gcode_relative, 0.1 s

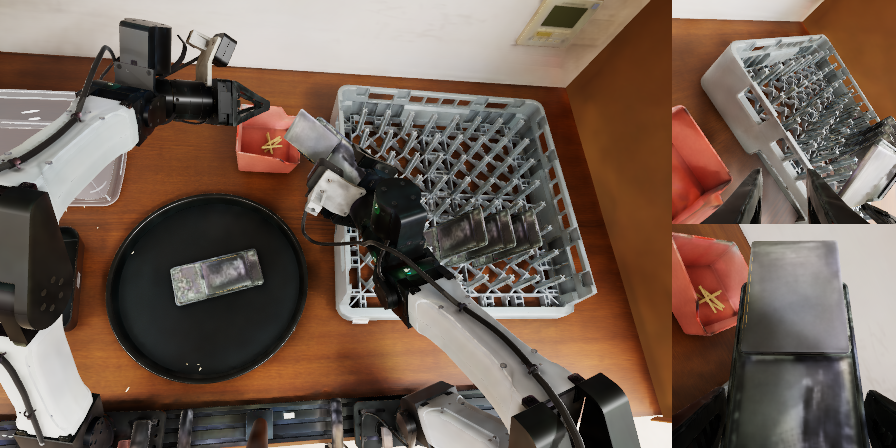R 390 -122 198, 91 27 -32, 42 -46 78, 73. L 497 21 209, 32 -87 -37, -55 -49 68, 24. Camera 48 -12 760, 39 -15 -91, -3 -99 15

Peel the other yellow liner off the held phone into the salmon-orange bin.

T1 G91 G1 X0.0 Y0.0 Z0.0 A8.0 B2.8 C-3.1 S53.9
T2 G91 G1 X-6.3 Y-4.2 Z-1.2 A-1.2 B1.8 C0.7 S24.7
